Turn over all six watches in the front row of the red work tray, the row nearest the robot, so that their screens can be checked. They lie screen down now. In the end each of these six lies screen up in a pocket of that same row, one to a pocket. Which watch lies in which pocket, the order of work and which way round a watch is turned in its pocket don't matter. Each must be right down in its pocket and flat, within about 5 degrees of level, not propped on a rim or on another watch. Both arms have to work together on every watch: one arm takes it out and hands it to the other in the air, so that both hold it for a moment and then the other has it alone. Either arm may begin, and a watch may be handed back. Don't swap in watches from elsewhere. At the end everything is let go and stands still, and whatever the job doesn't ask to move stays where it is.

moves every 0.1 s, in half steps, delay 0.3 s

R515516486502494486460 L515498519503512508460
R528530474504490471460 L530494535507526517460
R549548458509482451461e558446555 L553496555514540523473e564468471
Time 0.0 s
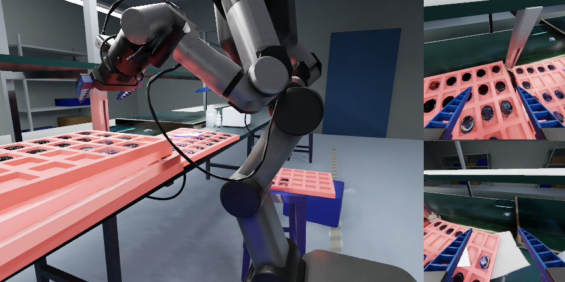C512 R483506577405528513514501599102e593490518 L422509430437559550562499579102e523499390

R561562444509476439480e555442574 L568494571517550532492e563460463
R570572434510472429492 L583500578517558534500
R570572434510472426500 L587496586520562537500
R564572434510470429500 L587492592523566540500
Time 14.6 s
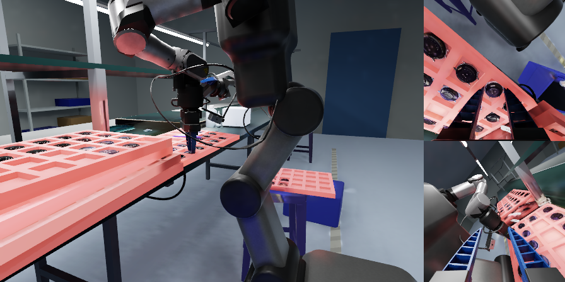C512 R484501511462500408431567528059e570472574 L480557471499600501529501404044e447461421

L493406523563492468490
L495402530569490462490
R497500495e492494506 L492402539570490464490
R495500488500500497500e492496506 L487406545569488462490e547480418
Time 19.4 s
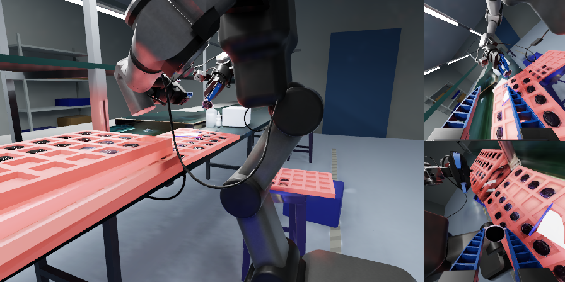C512 R496520523470562428454557568043e571441586 L475500487538499593569567472060e479475370

R553576564568496478490 L500502497
R543578557565496478490e473612497 Le507506501
R525570536553498483490e466624491 Le507506501
R512556505533498490490
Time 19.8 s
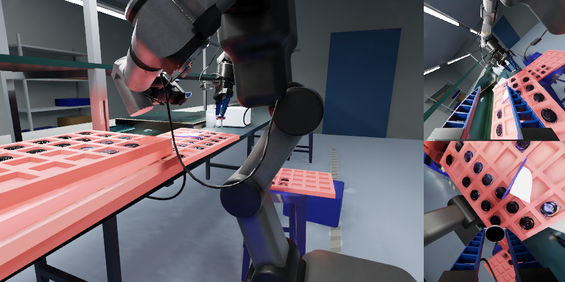C512 R511536540486594468461525589043e568434587 L474500486538499593569567472060e479475369

R505540497515498495490
R502526491
R499512499
R500504497e493494502
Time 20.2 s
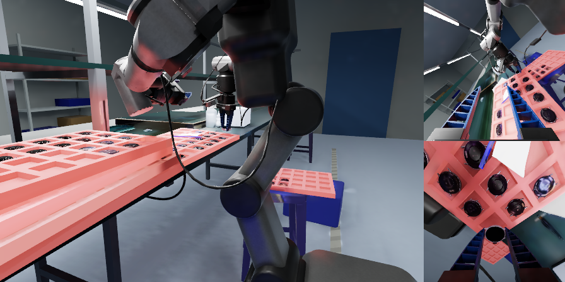C512 R517549548498600503461497592043e562453585 L474501485538499593569567472060e480475369

Re493492505
hold
hold
hold
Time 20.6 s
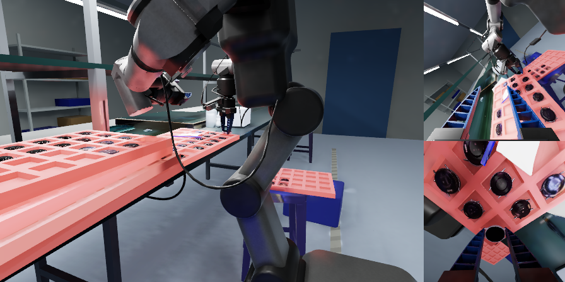C512 R517552547498600503461497592043e561456585 L474501485538500593569567472060e480475369

R499506499
R499512499
R501518499
R503520497
R504520498e492500500
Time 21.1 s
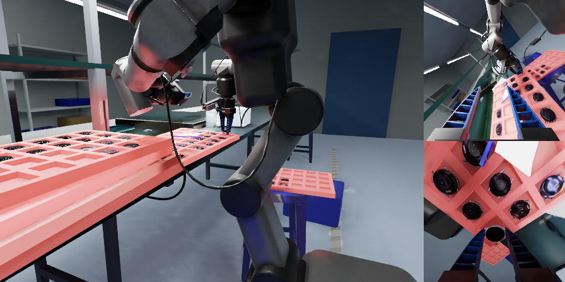C512 R516553548498600503461496592043e561456585 L474501485538500593569567472060e480475369

R504512498e489494503
R500504503
hold
hold
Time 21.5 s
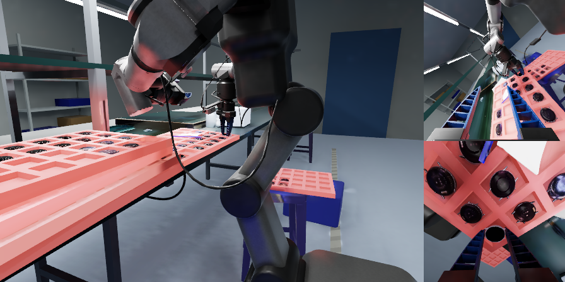C512 R517556547498600503461497592043e560457584 L474501485538500593569567472060e480475369

hold
hold
R499500499500500500514
R500498500500500500506
R500488500
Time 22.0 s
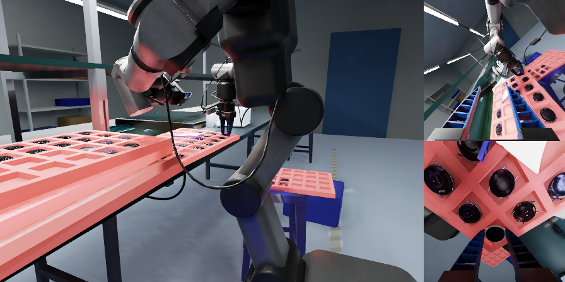C512 R517557548498600503461497592043e559457585 L474501485538500593569567472060e480475369

R500476500
R490470481499504501500
R482470463500508500500e467506500
R475482438499508501500e447532490
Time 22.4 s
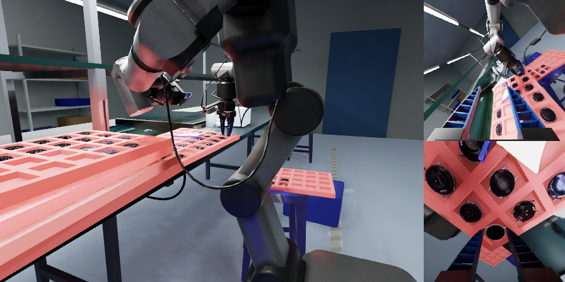C512 R517555547499600503461497592049e559457585 L474501485538500593569567472060e480475369

R469494427499508501500
R477504439499506501500
R482510460499504501500
R496508483e473502497
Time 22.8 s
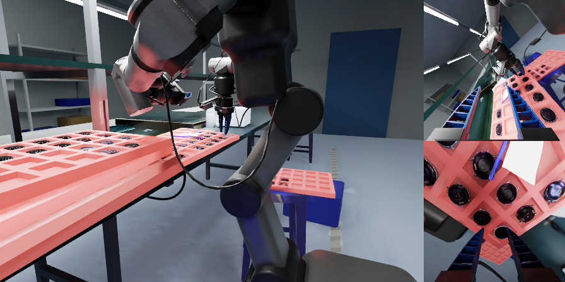C512 R514551539499600503468496595049e553459584 L474501485538500593569567472060e480475369

R498504496e480488504
R499500504
hold
hold
